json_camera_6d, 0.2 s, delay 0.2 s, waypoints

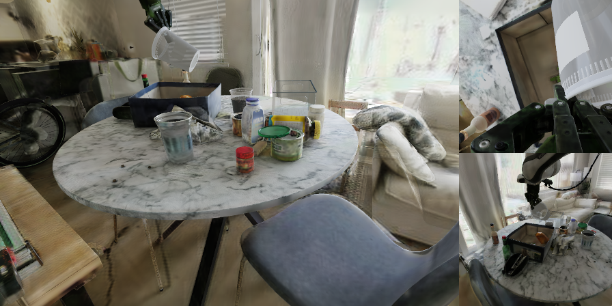R -227 -429 848, 36 75 55, -45 66 -60, 5. Camera 289, -5 -90 -44
{"arm": {"position": [-0.227, -0.429, 0.848], "rotation": [0.815, 0.029, -0.578, -0.449, 0.662, -0.600], "gripper": 0.005}}

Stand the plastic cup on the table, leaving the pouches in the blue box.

{"arm": {"position": [-0.271, -0.381, 0.800], "rotation": [0.834, 0.273, -0.479, -0.546, 0.532, -0.648], "gripper": 0.000}}
